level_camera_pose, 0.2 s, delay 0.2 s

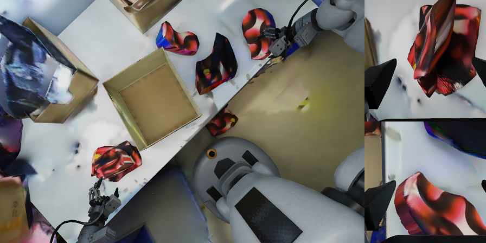R 341 786 360, -35 94 4, -73 -30 61, 98. L -324 730 -228, -9 82 57, 50 53 -69, 88. Camera 926, -3 100 4, 100 3 0
R585696340465594504427470561098 L419682193491582557550553431088

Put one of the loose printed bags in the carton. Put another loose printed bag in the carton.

R590699347479597510411477538098 L414681195493588548527548416087
